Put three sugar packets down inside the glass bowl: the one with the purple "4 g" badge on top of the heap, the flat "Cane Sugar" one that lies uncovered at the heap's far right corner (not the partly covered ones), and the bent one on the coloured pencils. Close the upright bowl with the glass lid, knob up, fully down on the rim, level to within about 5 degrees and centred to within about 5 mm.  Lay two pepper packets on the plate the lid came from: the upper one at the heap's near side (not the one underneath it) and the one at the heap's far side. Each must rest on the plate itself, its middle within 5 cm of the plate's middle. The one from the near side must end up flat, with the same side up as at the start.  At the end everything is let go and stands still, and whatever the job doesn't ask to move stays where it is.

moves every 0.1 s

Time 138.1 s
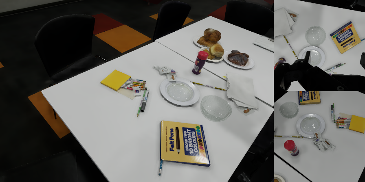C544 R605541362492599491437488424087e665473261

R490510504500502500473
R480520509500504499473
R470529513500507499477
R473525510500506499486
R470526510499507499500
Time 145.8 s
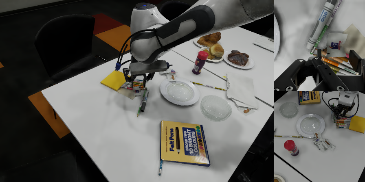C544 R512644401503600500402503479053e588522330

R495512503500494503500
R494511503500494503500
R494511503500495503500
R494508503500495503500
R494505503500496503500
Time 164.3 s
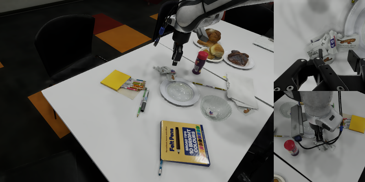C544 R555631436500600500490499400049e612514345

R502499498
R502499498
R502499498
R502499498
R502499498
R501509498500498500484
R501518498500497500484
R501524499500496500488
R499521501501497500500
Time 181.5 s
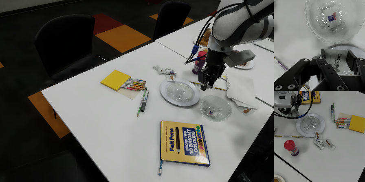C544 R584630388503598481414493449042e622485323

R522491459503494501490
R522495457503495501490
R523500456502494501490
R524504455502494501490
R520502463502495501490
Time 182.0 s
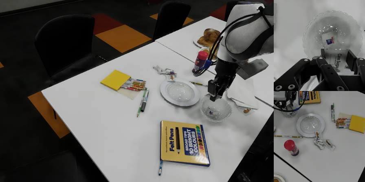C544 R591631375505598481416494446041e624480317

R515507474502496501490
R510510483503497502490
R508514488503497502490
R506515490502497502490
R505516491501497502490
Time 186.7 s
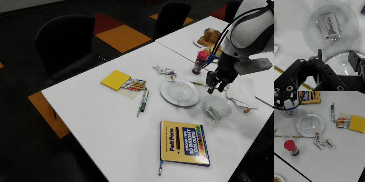C544 R588626383497599490406494466051e626479315

R473510544500516503500
R472512546500516503500
R472513546501516503500
R471513546501516503500
R471513547501516503500
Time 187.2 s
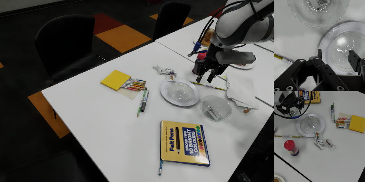C544 R580626398494600494401493485051e622484322

R471512546500516504500
R471513547500516504500
R471513548500516504500
R472514547501516503500
R471517547501516503500
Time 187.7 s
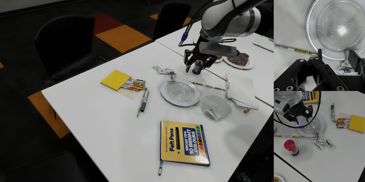C544 R571627414490599498401490503051e617491329

R470519546501516504500
R471521543501515504500
R478519533500512503500
R481519529500510503500
R483517526500509503500
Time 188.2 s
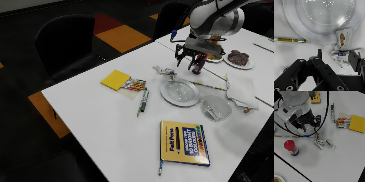C544 R564630426488599502402488518051e612499335

R484516524500508503500
R485515521499507502500
R487515518499506502500
R488514515499506502500
R489514514499505503500
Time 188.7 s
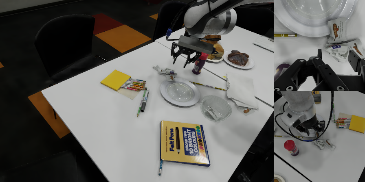C544 R561632432487599504404487525051e610504337

R490514512499505503500
R491513512499505503500
R492513511499504502500
R493512509499503502500
R494511506499502502500
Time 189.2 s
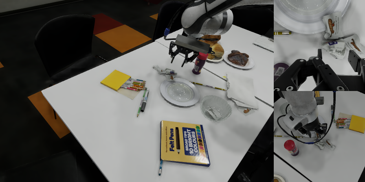C544 R559633435487599505405486528051e609507339

R495511504
R496511503
R496510503
R496510502
R497509502
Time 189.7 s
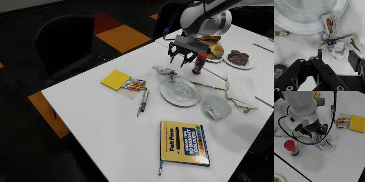C544 R558634435486599505406485530051e608508339

R498507502
R499503502
hold
hold
R500498499
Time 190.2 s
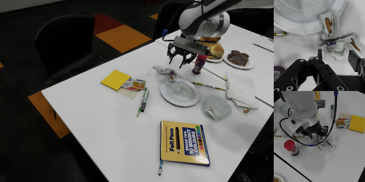C544 R557636436485599504406485530051e608510340

R501499499
R501499498
R501499498
R501499498
R501499498
R501499498
R501499498
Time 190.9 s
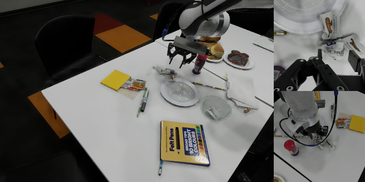C544 R557636436485599504406485530051e608510340

R499510499500502500516
R498518500500503500516
R497525500500503500513
R497523502501503500500
R495522505502503500500
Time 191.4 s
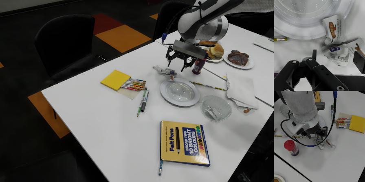C544 R558641434486599503406486531068e607512341

R494519508502503500500
R493517509502504500500
R493515510503504501500
R493515510503504501500
R493515509503504501500
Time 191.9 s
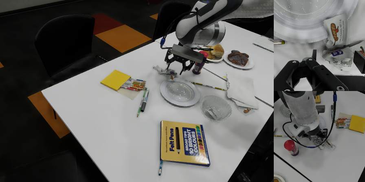C544 R557645434486599503406486531068e606515342

R493514509502504500500
R493513509502504500500
R493510509502504501500
R494508508502504501500
R495506508502504501500
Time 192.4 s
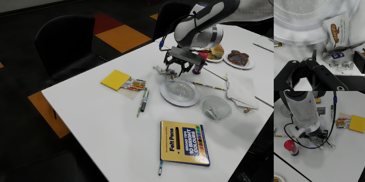C544 R557648434486599503406486532068e605517343

R495505508502504501500
R495504508503504501500
R495504508502504500500
R496505506502503500500
R497504504
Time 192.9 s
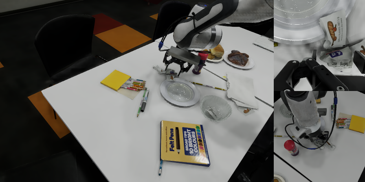C544 R556649436485599505408485535068e605518343

R498502502
hold
hold
hold
R502499500
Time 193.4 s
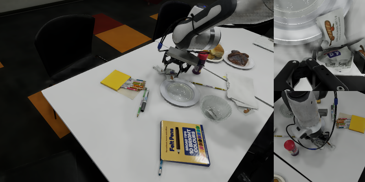C544 R555649436485599506408484535068e604519343

R502499499
R502499499
R502499499
hold
hold
hold
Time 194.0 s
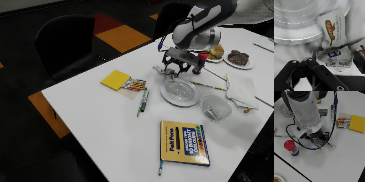C544 R555649436486599506408485535068e604519343

R501499499500500500474
R501499499499500500474
R501499499499500500478
R501499499499500500485
R501499499499500500486
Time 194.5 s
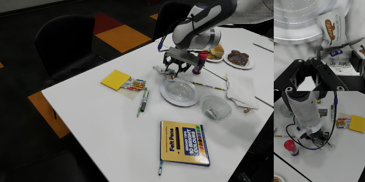C544 R556649437486599506408485535055e604519343

R501499499499500500486
hold
hold
hold
hold
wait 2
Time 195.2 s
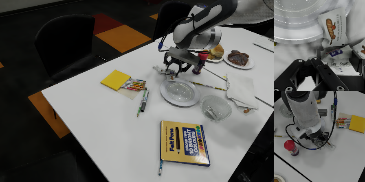C544 R556649436486599505408485535055e605519343

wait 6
R502490499
R503478498
R507463495500499500490
R511451491500498499490
R521450475500497498490
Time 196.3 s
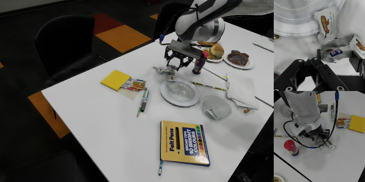C544 R556639437485599505407484534055e607513341

R529453460499497497490
R533468448499497497490
R534481443499496497490
R533491444500496498490
R532496447502496498490
